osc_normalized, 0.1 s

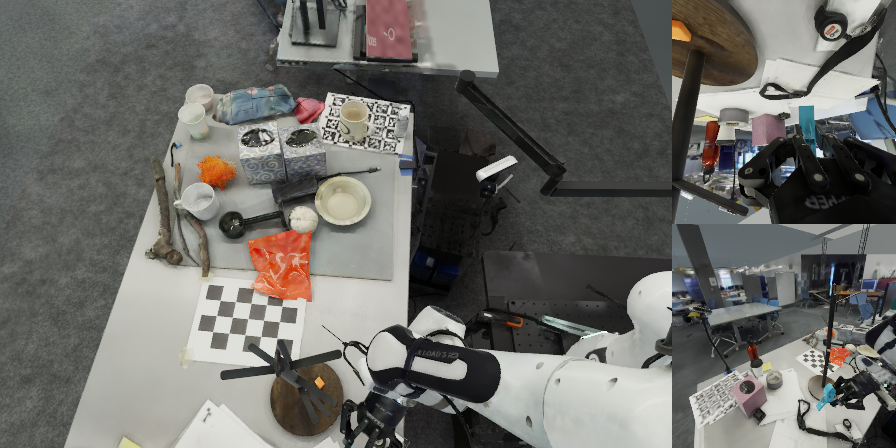R 535 179 136, 46 68 -57, -80 60 6, 24. Camera 571 160 1085, 1 -46 -89, -100 -4 1

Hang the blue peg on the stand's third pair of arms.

[-0.005, -0.037, 0.147, 0.006, 0.032, -0.013, 1.00]
